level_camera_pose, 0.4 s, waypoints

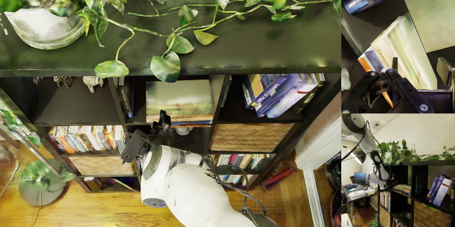R -38 1062 512, 1 35 94, 45 -84 31, 59. Camera 1518, 0 89 45, 100 0 0
R491766378501535594545416531059

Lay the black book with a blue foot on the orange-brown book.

R482756376502526596595469506059
